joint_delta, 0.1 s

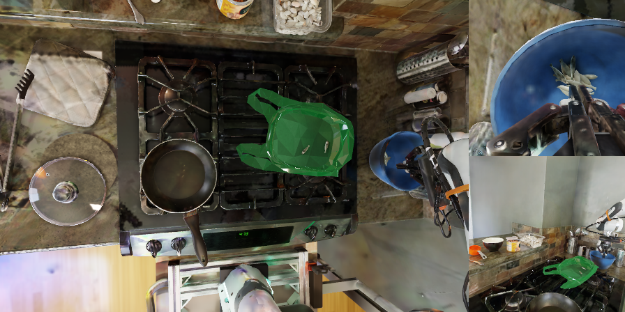R joints -38 23 -14 -104 7 126 17, 408 -490 100, -3 1 -100, 95 30 -2, 5. Camera 452 209 770, -1 -21 -98, 0 -98 21

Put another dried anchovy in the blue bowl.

R492529505500520542486495
